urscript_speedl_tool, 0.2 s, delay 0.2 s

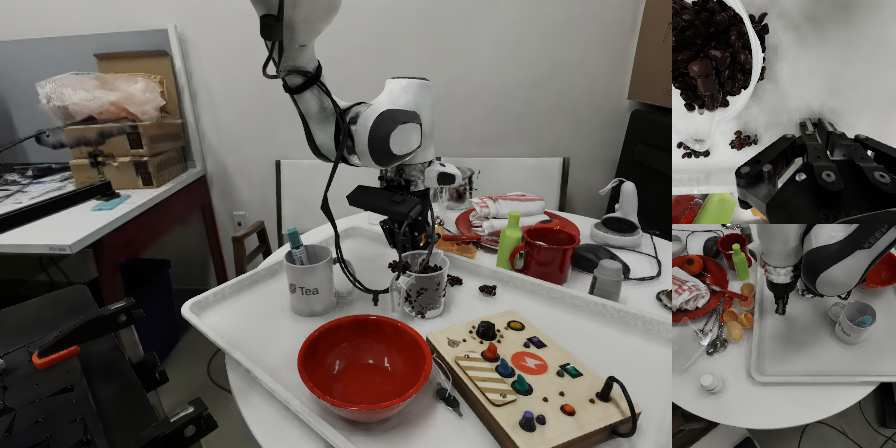R 116 378 664, 0 100 -1, -67 0 75, 9. Camera 396, -3 39 92, 100 7 0

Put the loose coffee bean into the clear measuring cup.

speedl(in_tool([-0.001, -0.002, -0.186, -0.01, -0.02, 0.00]), a=5)
rq_move(254)
